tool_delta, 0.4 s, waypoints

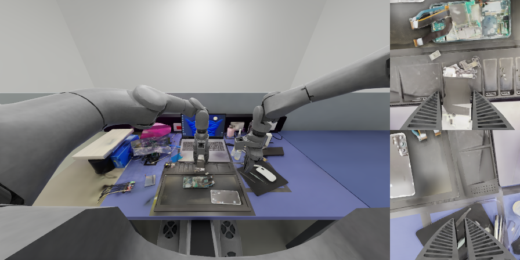R 293 511 428, 0 100 -1, 14 1 99, 16. L 39 553 520, 1 100 -1, -100 1 7, 58. Base. Camera 573, 0 51 86, 100 0 0

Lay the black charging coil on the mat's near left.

R512499498500500489501 L501503499499500501488
